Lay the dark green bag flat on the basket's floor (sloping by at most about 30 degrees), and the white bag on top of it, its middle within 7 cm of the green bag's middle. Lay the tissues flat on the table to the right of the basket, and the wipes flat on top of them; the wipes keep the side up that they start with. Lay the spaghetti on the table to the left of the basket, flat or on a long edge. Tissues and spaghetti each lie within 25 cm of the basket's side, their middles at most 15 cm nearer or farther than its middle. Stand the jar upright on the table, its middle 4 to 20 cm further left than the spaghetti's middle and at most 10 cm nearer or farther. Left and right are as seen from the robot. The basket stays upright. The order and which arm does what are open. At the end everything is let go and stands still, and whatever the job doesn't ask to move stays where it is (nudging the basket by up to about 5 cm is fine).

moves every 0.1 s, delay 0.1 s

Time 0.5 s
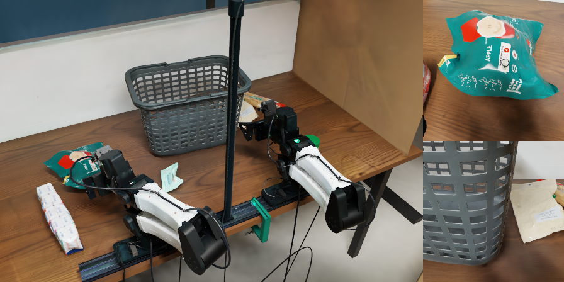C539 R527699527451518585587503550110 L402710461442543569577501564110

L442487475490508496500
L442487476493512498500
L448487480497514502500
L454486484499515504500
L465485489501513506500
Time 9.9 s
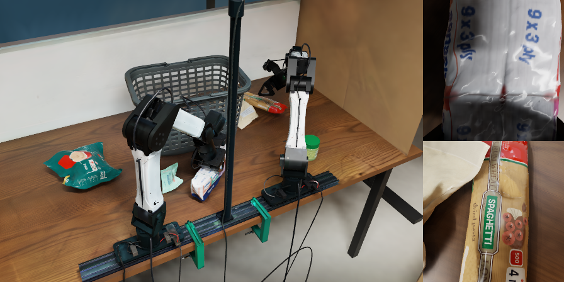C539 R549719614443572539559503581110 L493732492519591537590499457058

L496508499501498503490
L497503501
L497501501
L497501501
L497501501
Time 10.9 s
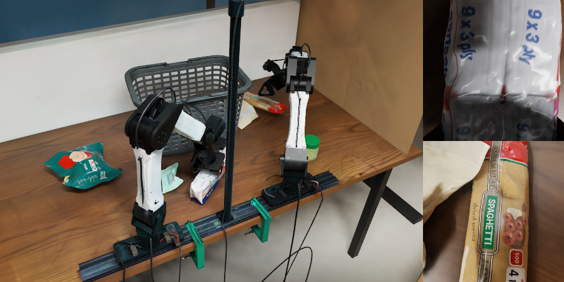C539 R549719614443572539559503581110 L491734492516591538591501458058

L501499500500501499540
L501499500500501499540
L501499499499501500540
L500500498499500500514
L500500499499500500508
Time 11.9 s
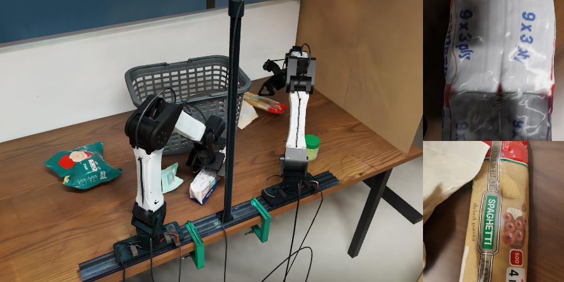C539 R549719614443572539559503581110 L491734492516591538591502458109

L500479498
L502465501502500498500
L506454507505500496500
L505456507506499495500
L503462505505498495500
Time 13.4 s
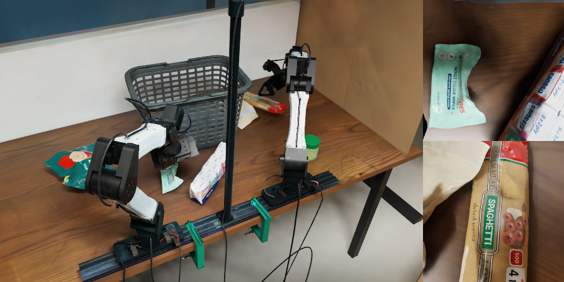C539 R549719614443572539559503581110 L462710483509581558593473523109

L445504491508457479500
L445505491510457480500
L446506490510458480500
L446507490511458480500
L447508489512458480500
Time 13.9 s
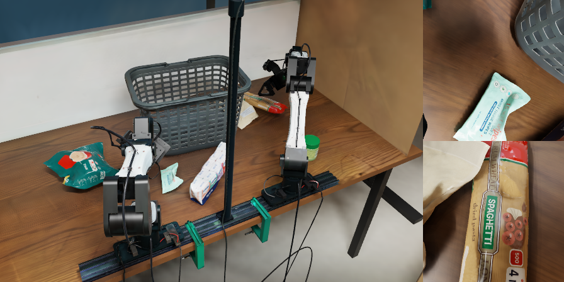C539 R549719614443572539559503581110 L436709480486569571552444565109

L447509487512459481500
L447509485513459481500
L447509485514459481500
L449510484515460481500
L451512482515461481500
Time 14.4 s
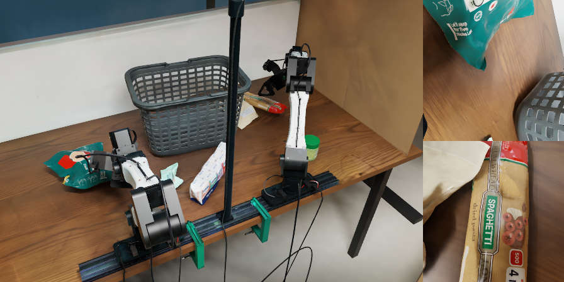C539 R549719614443572539559503581110 L415709476461560570505425567109

L458514482514466482500
L464513483512470484500
L473511487510477487500
L480510489508482490500
L489509492505489493500
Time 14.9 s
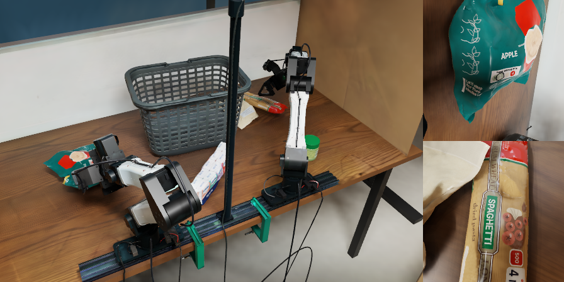C539 R549719614443572539559503581110 L398710471444556561466417545109

L494508494502494496500
L497507496500496498500
L498507496
L498506496
L498506496
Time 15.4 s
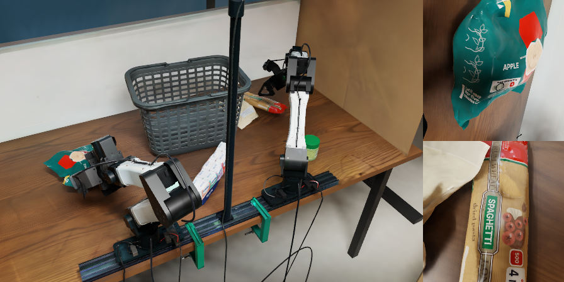C539 R549719614443572539559503581110 L397711470443557560462417541109

L498505497
L497503497
L498501498
L498500498
hold
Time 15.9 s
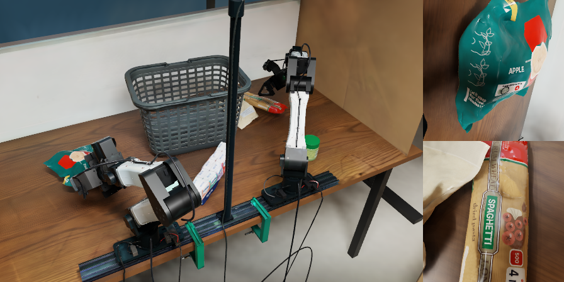C539 R549719614443572539559503581110 L397712470443557559460418542109

hold
hold
hold
L497504503502503500500
L493509507503506501500
L492518510504513501500
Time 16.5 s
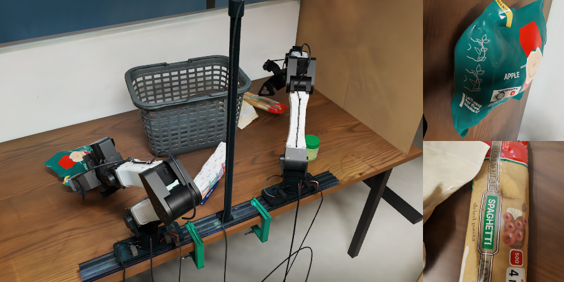C539 R549719614443572539559503581110 L393712470440554559462416538109

L494525513504519501500
L497527514504524501500
L501528516505527502500
L504523517506527503500
L507522516506526502500
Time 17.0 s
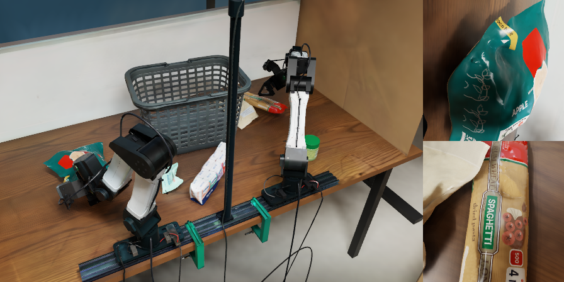C539 R549719614443572539559503581110 L385722472448546572472411537109

L508517515507524502500
L506513515507522503500
L504507516508519504500
L500502517508517506500
L498499517508514505500
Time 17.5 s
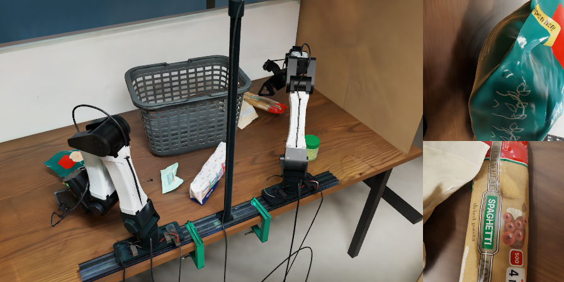C539 R549719614443572539559503581110 L385729475462538584482408534109

L498500517506512504500
L497500520505508503500
L496501523505506502500
L495502524504504500500
L496502525504503499500
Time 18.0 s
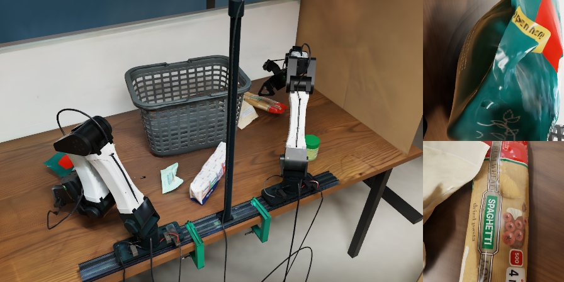C539 R549719614443572539559503581110 L383729480466530589490405528109

L497503518502502498500
L498503512
L499503508
L500503508
L500503508
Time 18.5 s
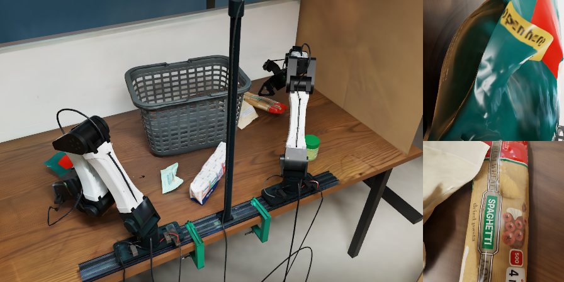C539 R549719614443572539559503581110 L382729483467528590490404526109

L500503507
L501503505
L501503503
L502503502
L502503501
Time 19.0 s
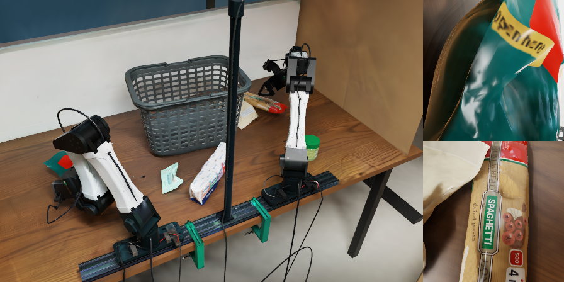C539 R549719614443572539559503581110 L381729485468527591491404526109

L502503500
L502503500
L501503500
L501503500
L501503500
L501502499
L501502499
L501502499
L501502499
L501502499
L500502502500500500460
L500502504500500499460
L497496506501500502460
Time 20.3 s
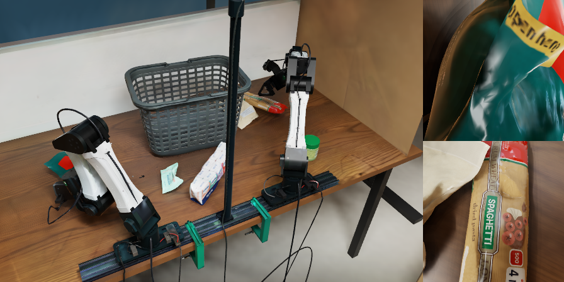C539 R549719614443572539559503581110 L382731485469530590488405527085

L496492508502500503460
L496492507502500503460
L496491506502500503460
L495481503502500503490
L494471501502500503490
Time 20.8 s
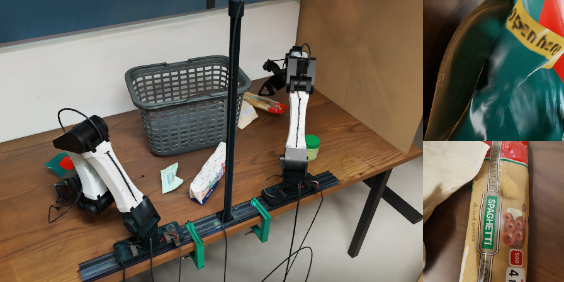C539 R549719614443572539559503581110 L382732486469530590487405528084

L493457499503501504490
L492447497504501506490
L491428499506504508490
L489410501508507512490
L486391505511510516490
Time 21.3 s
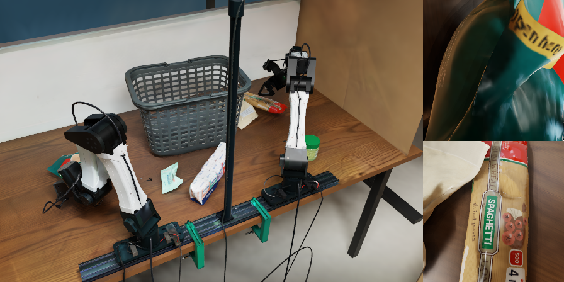C539 R549719614443572539559503581110 L384726484475543586470411536083

L487380508512513520490
L492378509512514520490
L498380508512514519490
L503381507511514519490
L506380506511513518490
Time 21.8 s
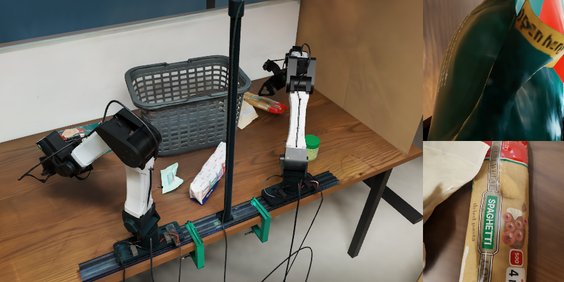C539 R549719614443572539559503581110 L381696486483544588472412538083

L510379507511512519490
L513379508512512520490
L520382509512511521490
L527384511512510520490
L539390515511510520490
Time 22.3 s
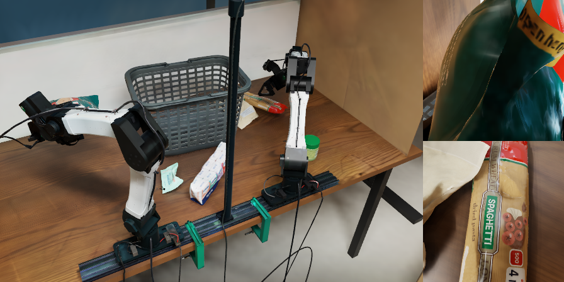C539 R549719614443572539559503581110 L382669488488544589476412540082

L544394516510508520490
L552404519509507519490
L557413519508506519490
L561425519508505517490
L562433519510503516490
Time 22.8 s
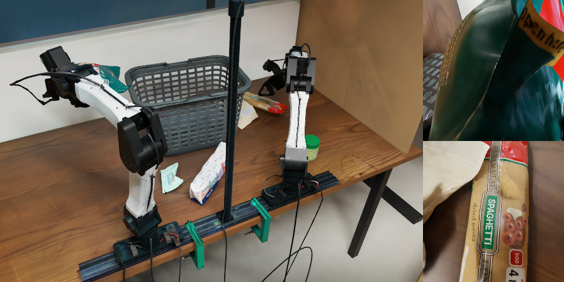C539 R549719614443572539559503581110 L400646501495545589491411545082

L561442518511501514490
L560446517512500511490
L556447517514499508490
L552446519515498505490
L549450523515497502490
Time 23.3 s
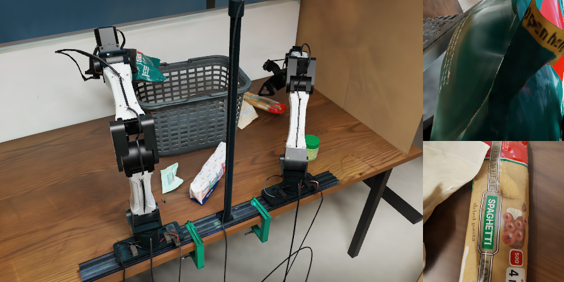C539 R549719614443572539559503581110 L429642514502549587504413549080

L548455527514496499460
L546459528513495496460
L545460528514494494460
L538459525514493494490
L533459522513493494490
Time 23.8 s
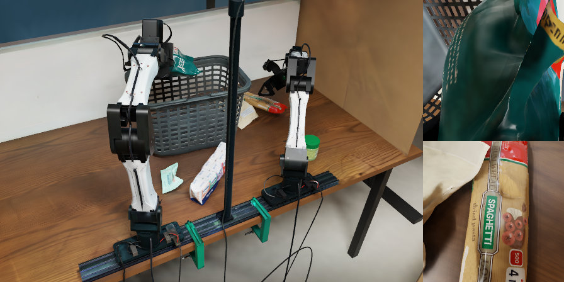C539 R549719614443572539559503581110 L456644530506551586504414551077

L520457516513493495490
L511455510513493496490
L500452502514494497490
L494449497515495497490
L491448494515496497490
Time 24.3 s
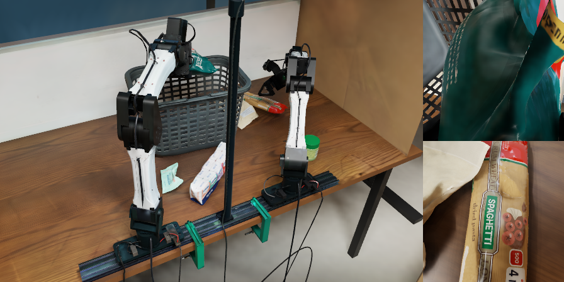C539 R549719614443572539559503581110 L467647538505553585500415553077

L491448494515497498490
L492448494515498498490
L493450494515498498490
L493456494513498499490
L493466492510499499490
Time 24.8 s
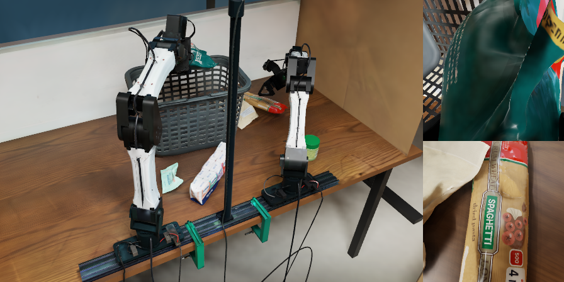C539 R549719614443572539559503581110 L466642538503548587498413549077

L495474491507499499490
L498482494505500500490
L499492498
hold
L501506502
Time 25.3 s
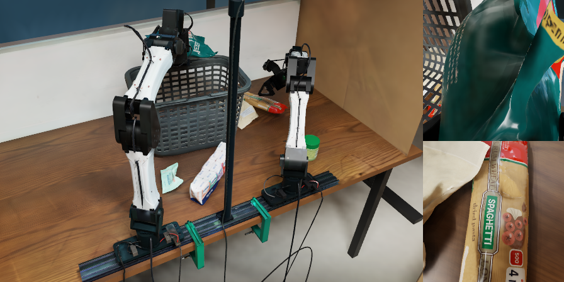C539 R549719614443572539559503581110 L465633536503540591496409541077

L502506502
L501506502
L501506502
L501506502
L501506502
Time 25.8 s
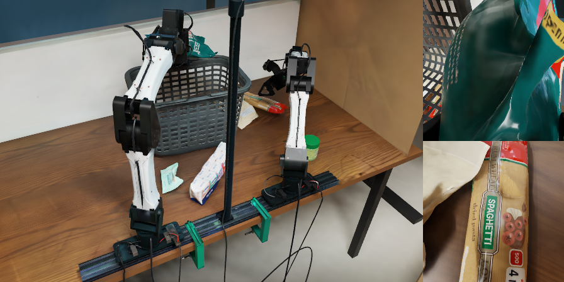C539 R549719614443572539559503581110 L465633536503540591497409541077

L501506502
L501505502
L501505502
L500517506493500498490
L498528510488500496490
L498540516483500493490
L496543520481498490490
L495541519481497488490
L496538518482497486490
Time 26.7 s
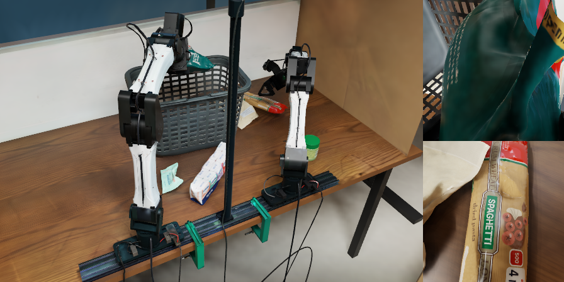C539 R549719614443572539559503581110 L464648540504559581494419559077

L497537518484497485490
L498538518484496485490
L499541517484496486490
L499543516484496486490
L499543516485496487490
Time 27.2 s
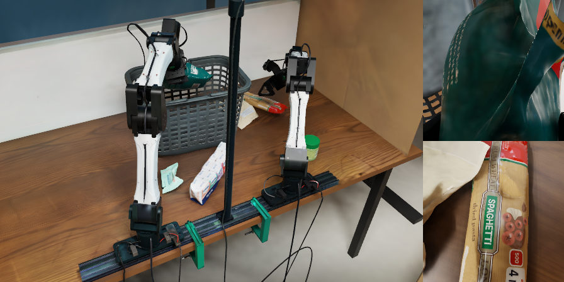C539 R549719614443572539559503581110 L461666547508575565481437575077

L499543515486495487490
L501542515488495488490
L503542513489496489490
L506540511492497492490
L508538510495498494490
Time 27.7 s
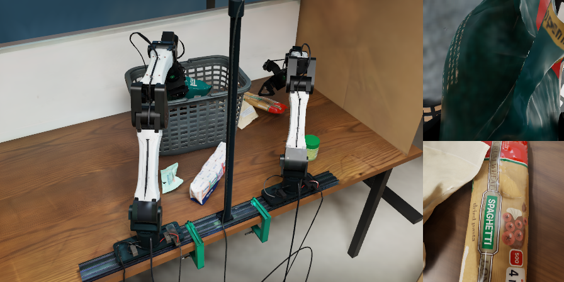C539 R549719614443572539559503581110 L461684554513584553472452583077

L510535507498499499490
L512541499496500503490
L510541497495500505490
L509534496495500505490
L505528498495499503490
